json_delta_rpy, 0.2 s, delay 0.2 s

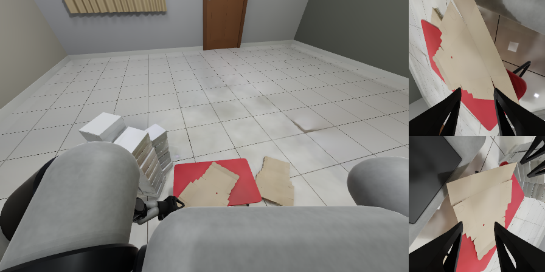R 218 -15 140, 40 47 -78, 57 54 62, 44. L 304 176 100, 27 -61 -74, -24 70 -67, 45. Base. Camera 63 60 835, 70 -1 -71, -1 -100 0

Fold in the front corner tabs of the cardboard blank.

{"right": {"position": {"x": -1.2, "y": 0.9, "z": -12.7}, "rotation": {"roll": 0.7, "pitch": -0.4, "yaw": -1.5}, "grip": 0.50}, "left": {"position": {"x": -3.4, "y": -1.4, "z": -0.9}, "rotation": {"roll": -0.2, "pitch": 0.4, "yaw": -0.2}, "grip": 0.51}}
